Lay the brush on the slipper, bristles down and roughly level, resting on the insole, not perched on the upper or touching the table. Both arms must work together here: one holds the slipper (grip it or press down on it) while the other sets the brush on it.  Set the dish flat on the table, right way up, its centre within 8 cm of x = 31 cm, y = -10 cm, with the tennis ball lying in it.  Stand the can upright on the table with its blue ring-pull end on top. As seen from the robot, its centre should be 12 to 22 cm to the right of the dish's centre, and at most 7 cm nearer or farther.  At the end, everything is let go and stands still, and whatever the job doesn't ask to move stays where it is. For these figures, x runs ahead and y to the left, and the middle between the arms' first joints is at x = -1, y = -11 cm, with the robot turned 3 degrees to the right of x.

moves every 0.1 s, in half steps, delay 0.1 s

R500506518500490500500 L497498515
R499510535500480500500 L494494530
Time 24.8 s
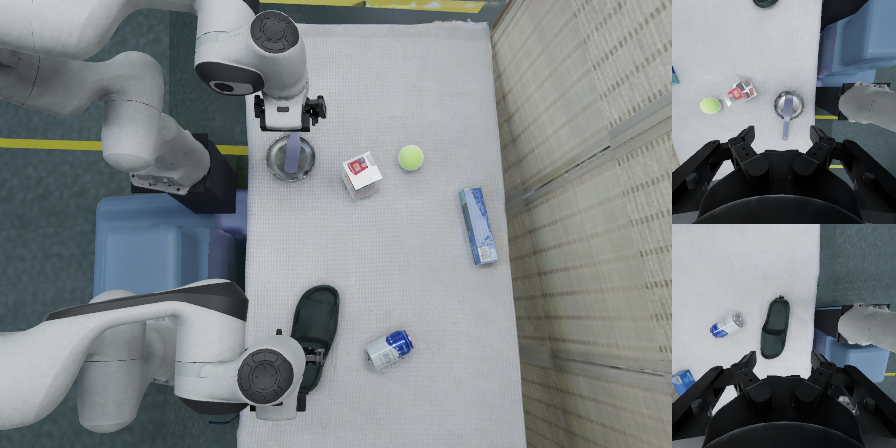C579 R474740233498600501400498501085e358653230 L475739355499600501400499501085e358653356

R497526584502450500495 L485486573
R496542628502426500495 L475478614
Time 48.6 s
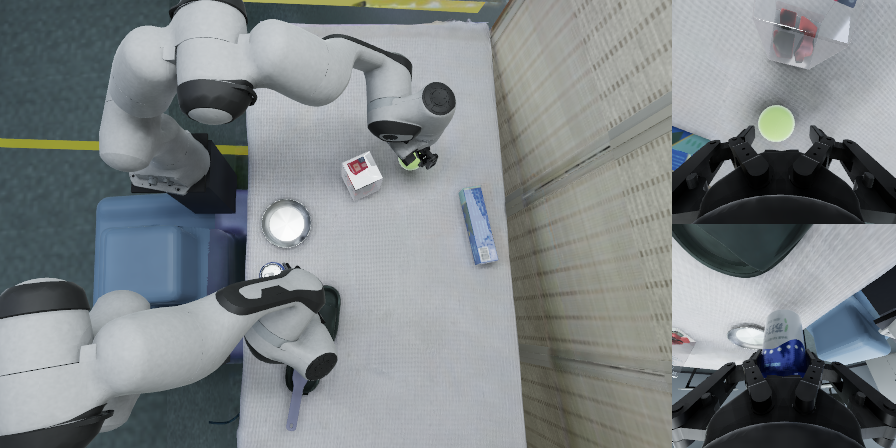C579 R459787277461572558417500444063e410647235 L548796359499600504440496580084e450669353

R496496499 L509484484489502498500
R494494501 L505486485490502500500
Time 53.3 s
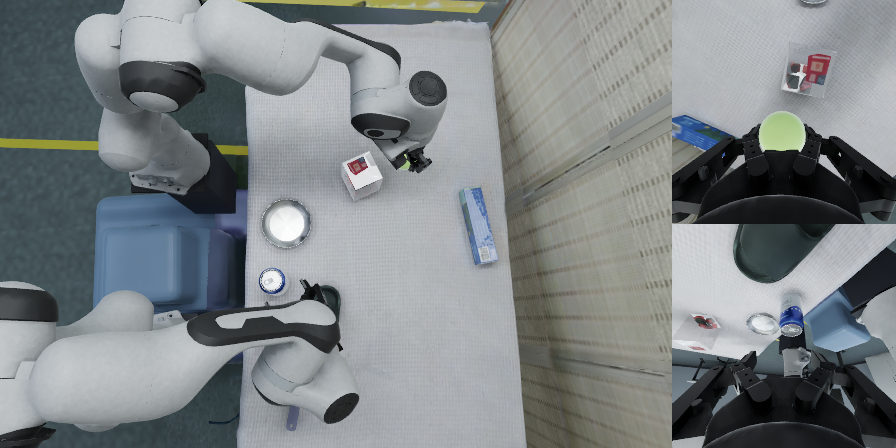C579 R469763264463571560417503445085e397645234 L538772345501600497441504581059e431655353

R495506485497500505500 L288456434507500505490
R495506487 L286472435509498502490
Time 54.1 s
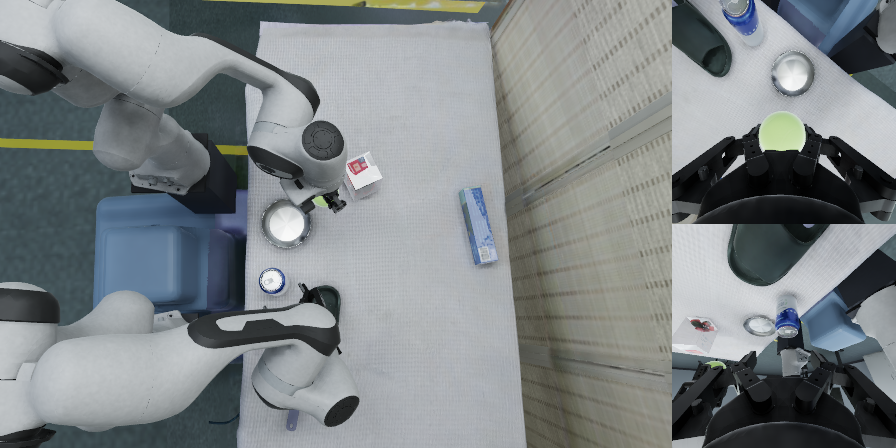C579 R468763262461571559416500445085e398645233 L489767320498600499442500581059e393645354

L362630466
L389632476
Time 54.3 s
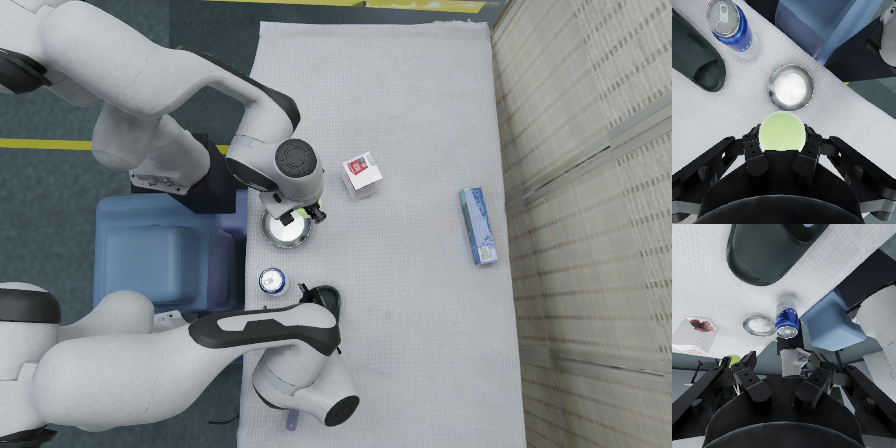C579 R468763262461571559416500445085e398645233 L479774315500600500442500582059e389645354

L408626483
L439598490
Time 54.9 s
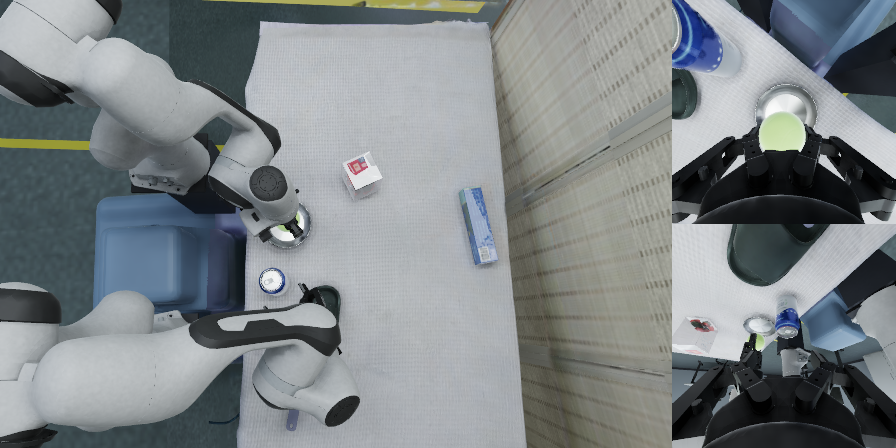C579 R469763262461571559416500445085e398645233 L467794311500600500442500581059e400646348

L487504507
L487502507
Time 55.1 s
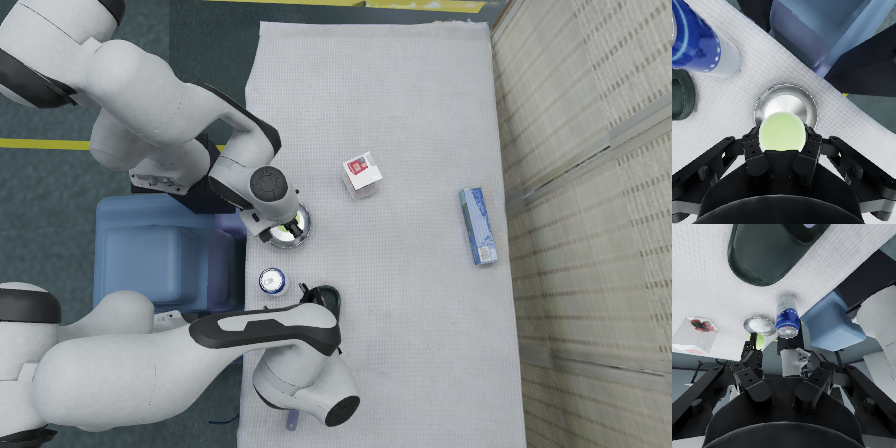C579 R469763262461571559417500445085e398645233 L467795311500600499441500581059e401646348

L487502507
L485502507
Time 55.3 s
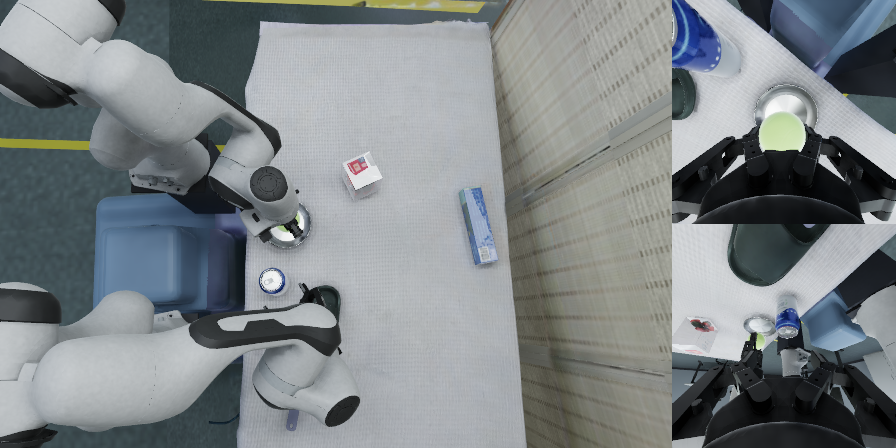C579 R469763262461571559417500445085e398645233 L467795311500600499441500581059e401646348

L487502507
L489500506
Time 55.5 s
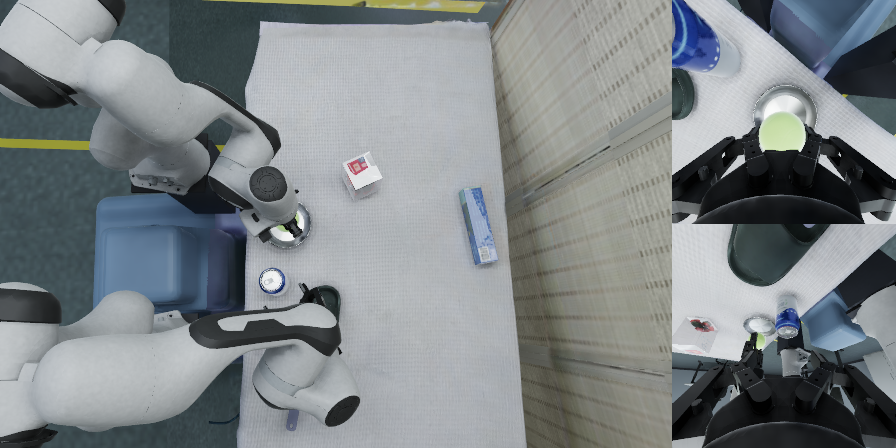C579 R469763262461571559417500445085e398645233 L466795312500600500440500580059e401646348

L495498505
L499496504
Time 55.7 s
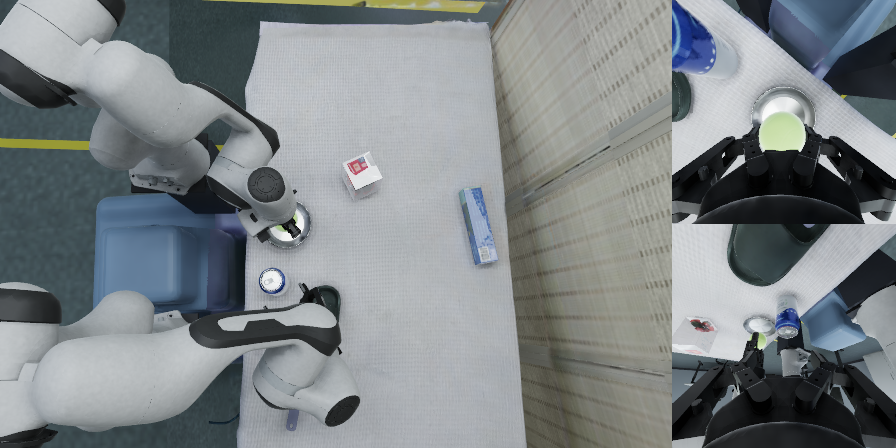C579 R469763262461571559417500445085e398645233 L465796312499600500441500580059e401646348

L501494504
L502496502
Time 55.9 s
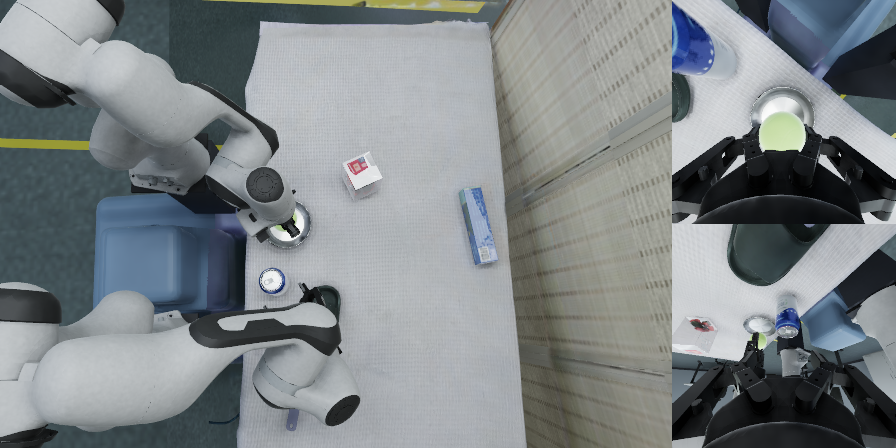C579 R469763262461571559417500445085e398645233 L465796312500600500441500581059e401646348

hold
hold
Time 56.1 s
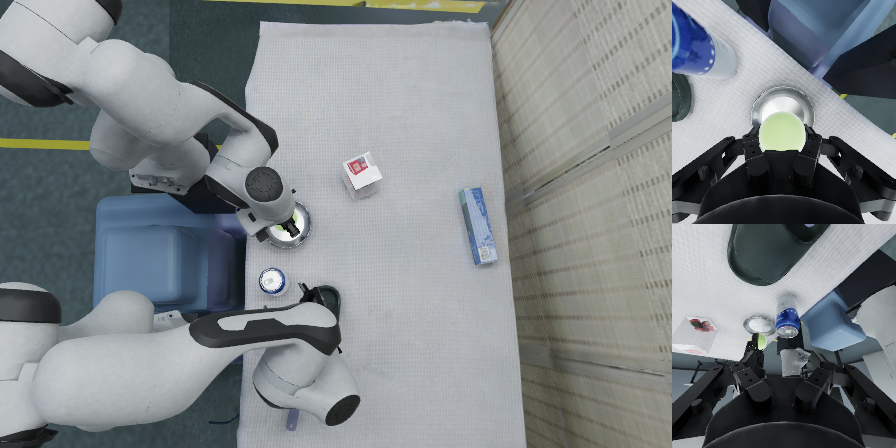C579 R469763262461571559417500445085e398645233 L465795312500600500441500581059e400646348

hold
hold
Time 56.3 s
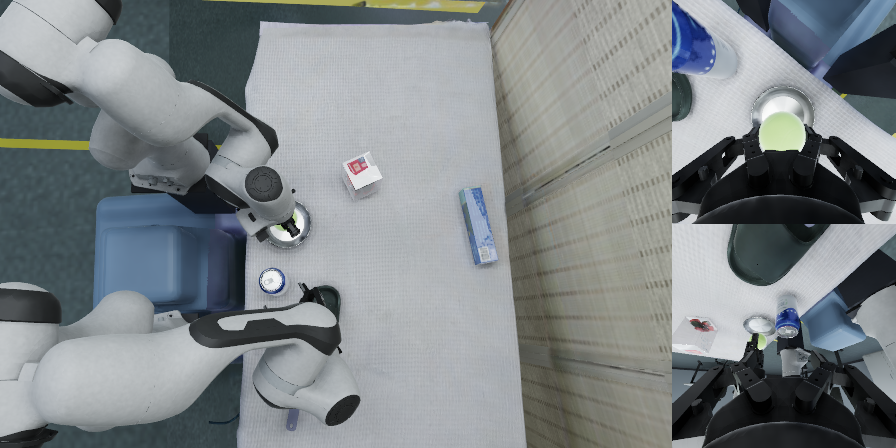C579 R469763262461571559417500445085e398645233 L465795312501600500441500581059e400646348

L498512500
L498524500
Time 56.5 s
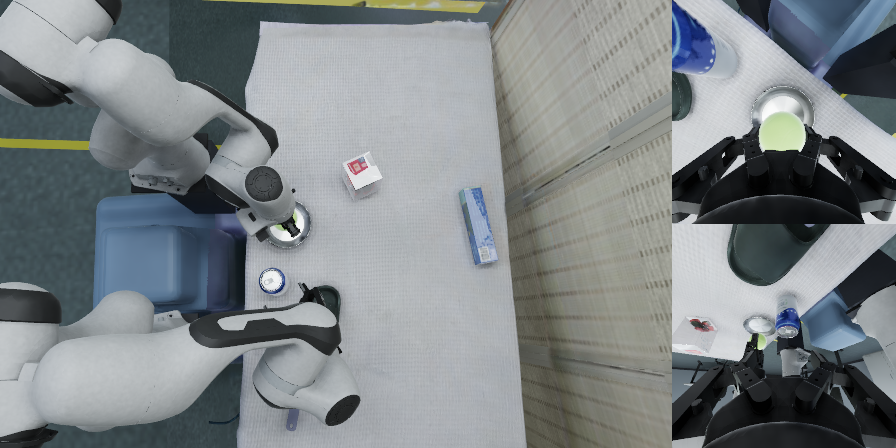C579 R469763262461571559417500445085e398645233 L465795312501600500441500581059e400646349

L498544498
L498560498
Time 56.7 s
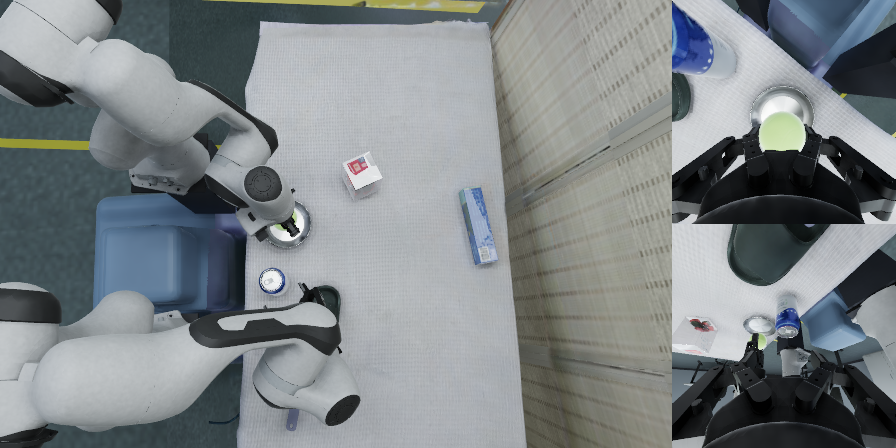C579 R469763262461571559417500445085e398645233 L465796312501600501441500581059e401646348

L500562498
L502556500
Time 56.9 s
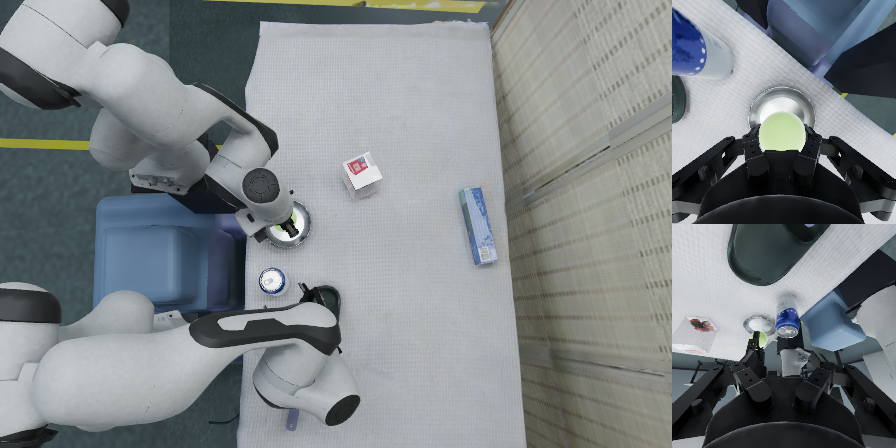C579 R469763262461571559417500445085e398645233 L464799312502600501441500581059e404647347

L506540499
L510526498
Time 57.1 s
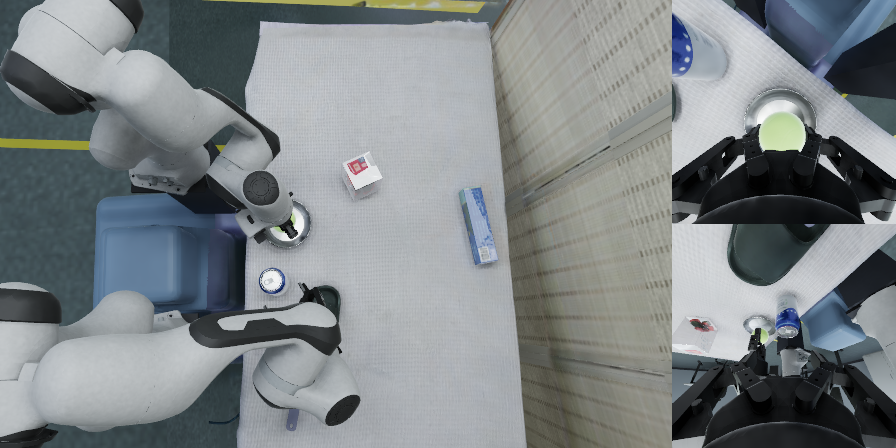C579 R469763262461571559417500445085e398645233 L463802312501600501441500581059e408647346

L512514498498498502526
L516508497498498502526
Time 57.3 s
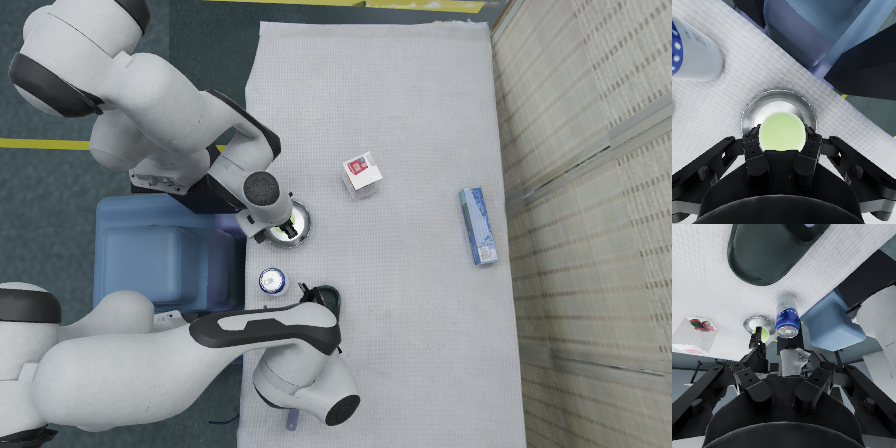C579 R469763262461571559417500445085e398645233 L463804313501600501441500581059e410648345

L516506497498498502526
L513506495498498502519
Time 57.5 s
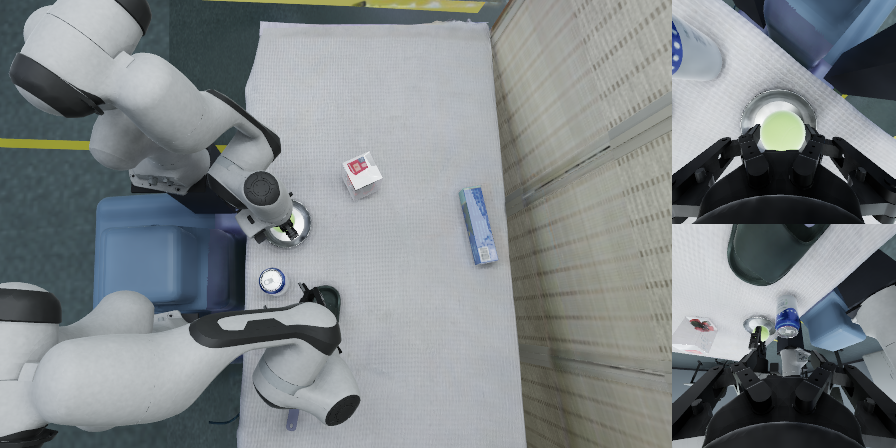C579 R469763262461571559417500445085e398645233 L463804313501600501441500581071e410648345

L509496496498500502510
L505484495
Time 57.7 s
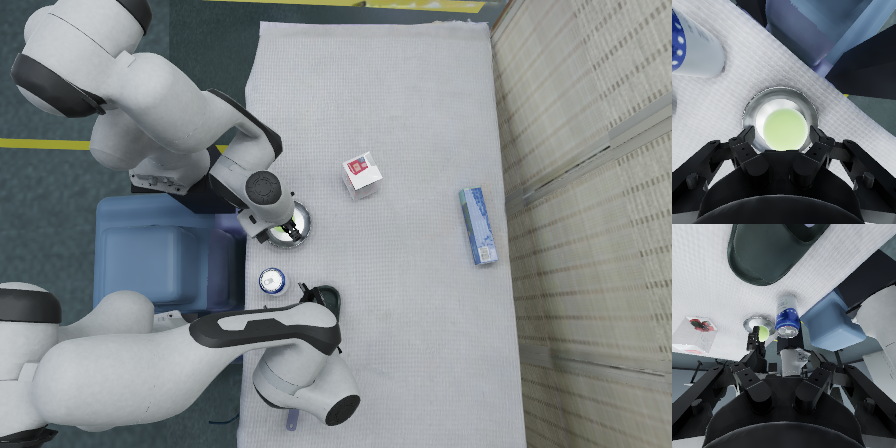C579 R469763262461571559417500445085e398645233 L464804313501600500440500580085e410648345

L499448496
L495414497
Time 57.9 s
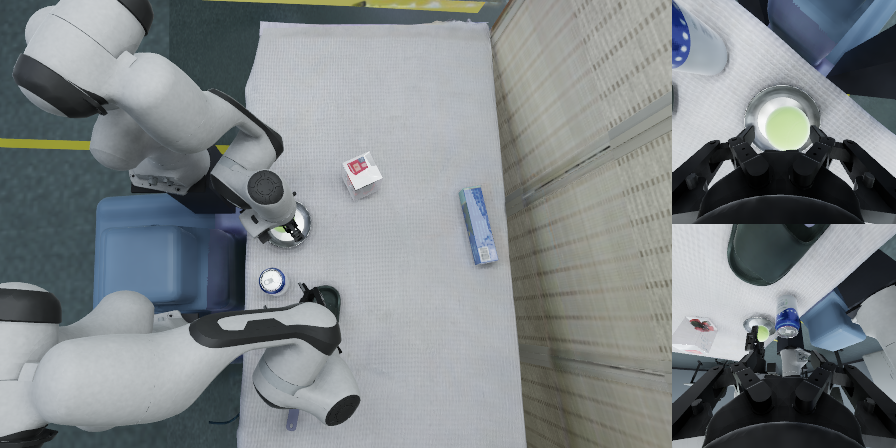C579 R469763262461571559417500445085e398645233 L465803312501600500440501580085e410648346

L494390499
L492378500
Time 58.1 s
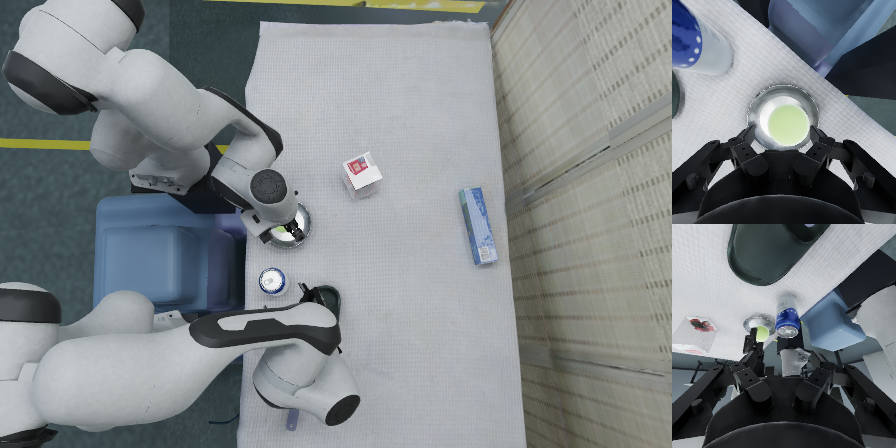C579 R469763262461571559417500445085e398645233 L466799312499600500440499580085e406647347

L485398499
L481422498
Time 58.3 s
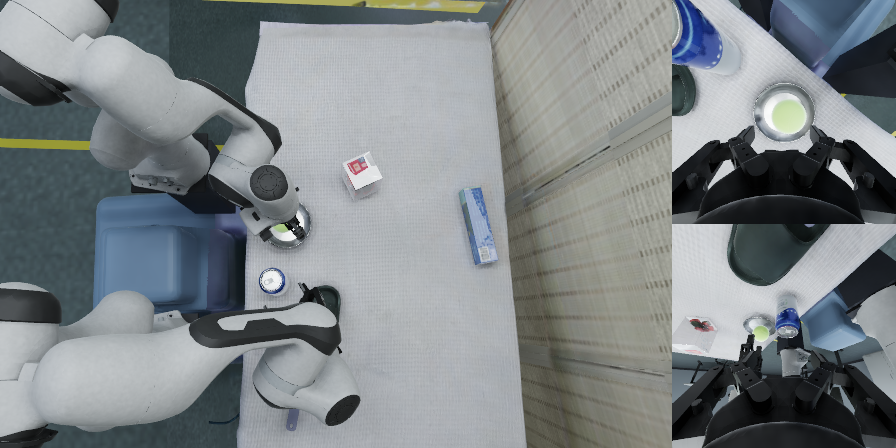C579 R469763262461571559417500445085e398645233 L467791312500600501440499580085e397646350

L479454498
L477476499
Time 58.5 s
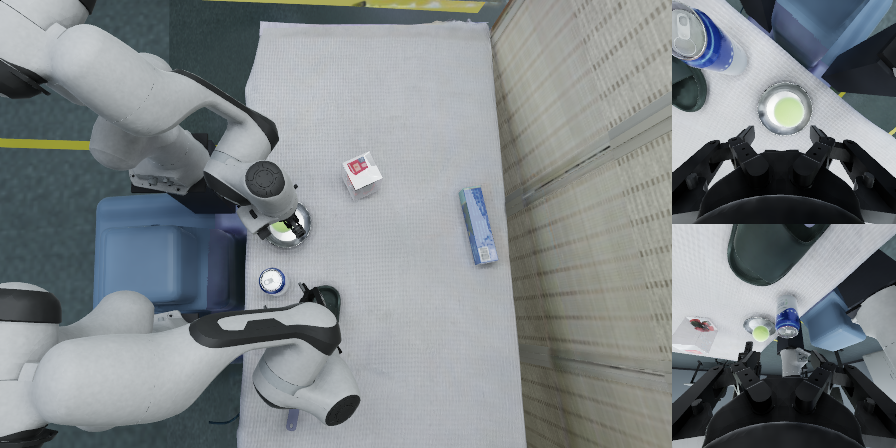C579 R469763262461571559417500445085e398645233 L467786312501600501440500580085e390645352

L477490499
L477496499
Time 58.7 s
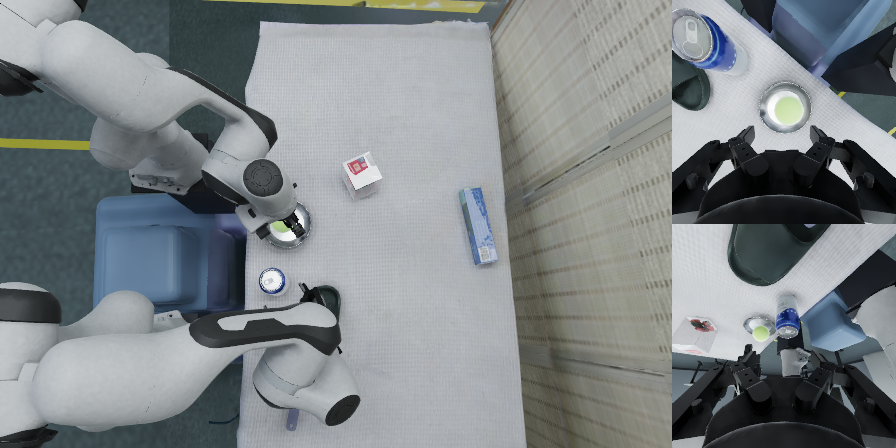C579 R469763262461571559417500445085e398645233 L468784312502600501440500580085e388645353

L477496499
L477496499
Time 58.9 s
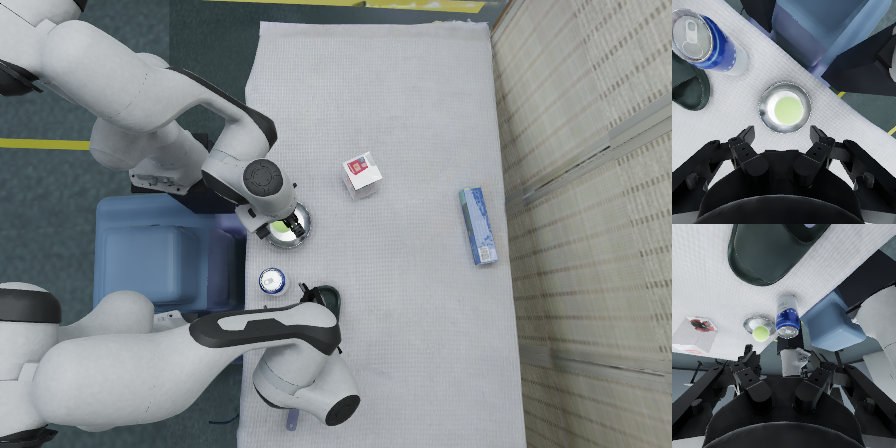C579 R469763262461571559417500445085e398645233 L467784312501600501440500580085e388645353

L482496500
L488494501
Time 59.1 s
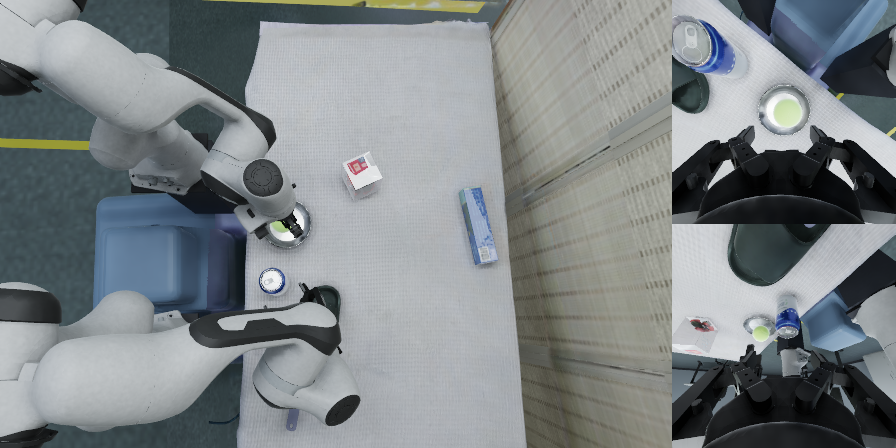C579 R469763262461571559417500445085e398645233 L466784312500600500441500580085e387646353

L493496504
L498496502
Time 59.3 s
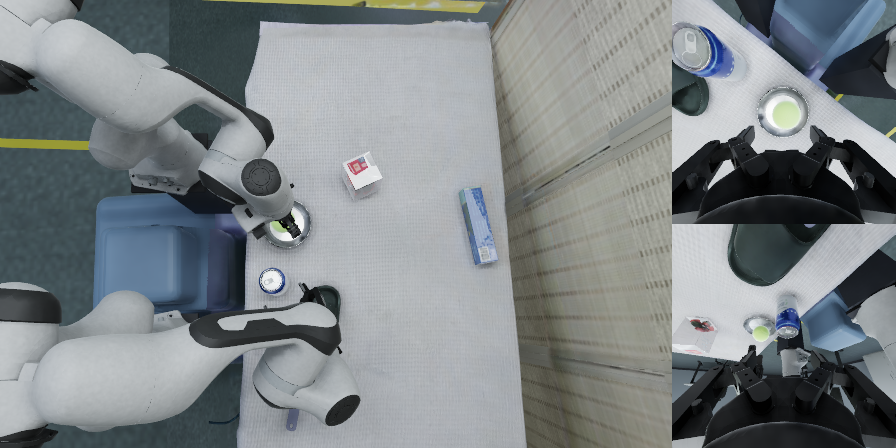C579 R469763262461571559417500445085e398645233 L465784312500600500441500581085e386646353

hold
hold
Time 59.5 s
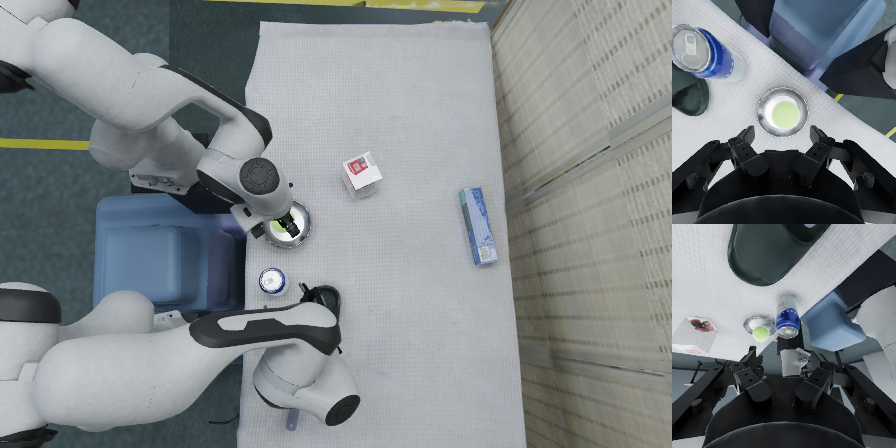C579 R469763262461571559417500445085e398645233 L464783312500600500441500581085e385646354

hold
hold
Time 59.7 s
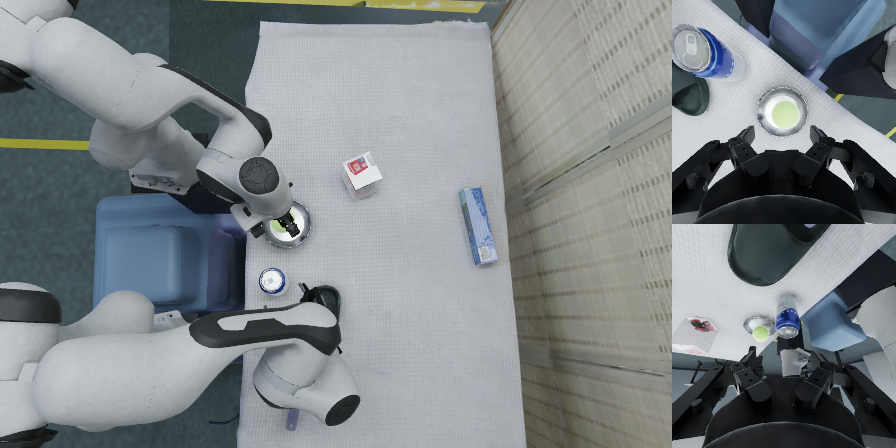C579 R469763262461571559417500445085e398645233 L465783312500600500441500581085e385646354

hold
hold
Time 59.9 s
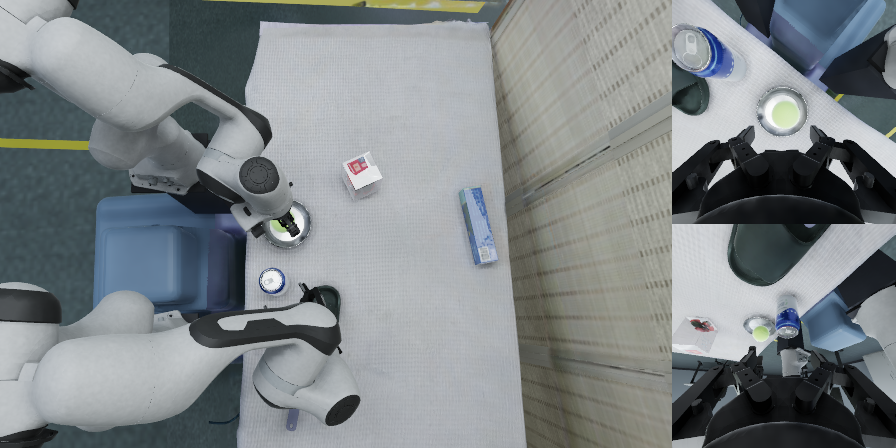C579 R469763262461571559417500445085e398645233 L465783312500600500441500581085e385646354

hold
hold
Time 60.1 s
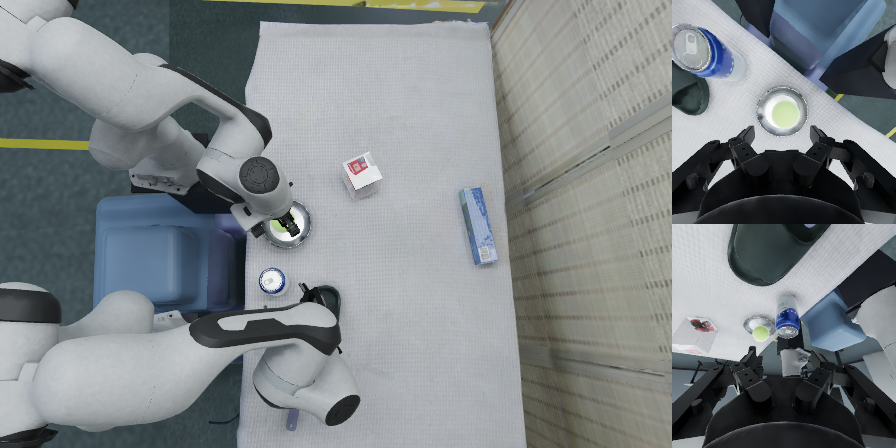C579 R469763262461571559417500445085e398645233 L465783312500600500441500581085e385646354

hold
hold
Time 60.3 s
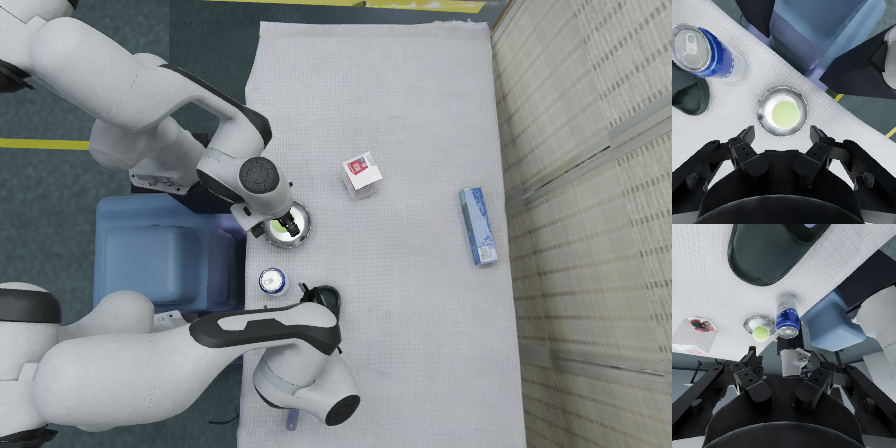C579 R469763262461571559417500445085e398645233 L465783312500600500441500581085e385646354

hold
hold
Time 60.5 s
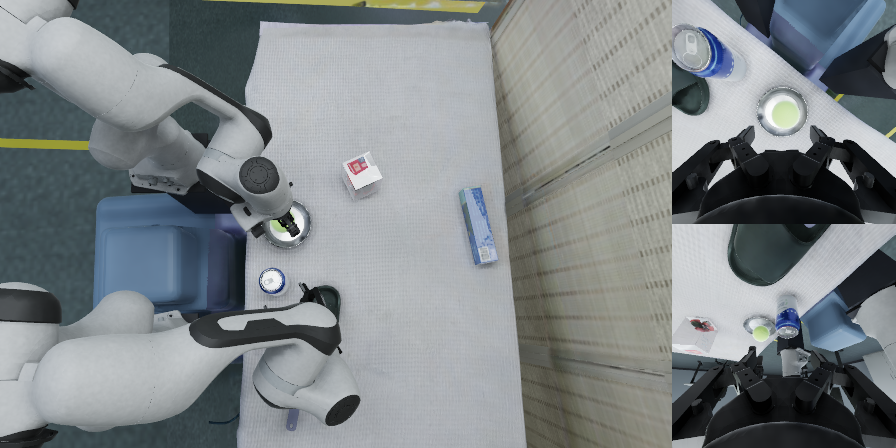C579 R469763262461571559417500445085e398645233 L465783312500600500441500581085e385646354

hold
hold
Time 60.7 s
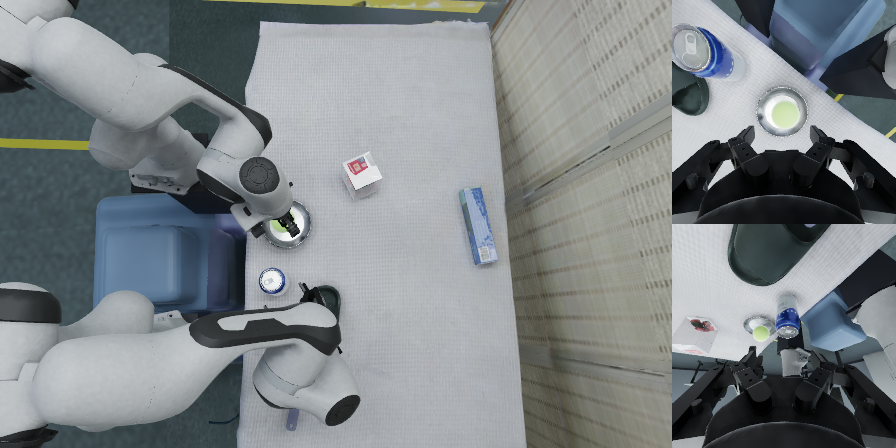C579 R469763262461571559417500445085e398645233 L464783312500600500441500581085e385646354

done
